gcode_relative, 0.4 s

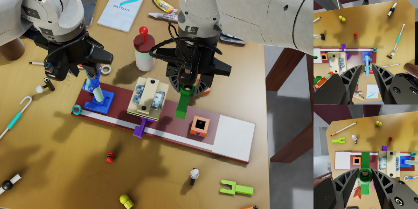R 425 10 185, -25 4 -97, 18 98 -1, 32. L 418 233 219, -1 -1 -100, 17 98 -1, 37. Camera 92 42 834, 40 4 -91, 11 -99 0

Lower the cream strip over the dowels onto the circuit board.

T1 G91 G1 X-8.8 Y15.8 Z-11.7 A0.0 B0.0 C0.0 S0.0
T2 G91 G1 X-0.4 Y12.7 Z3.7 A-0.1 B0.0 C0.1 S36.6
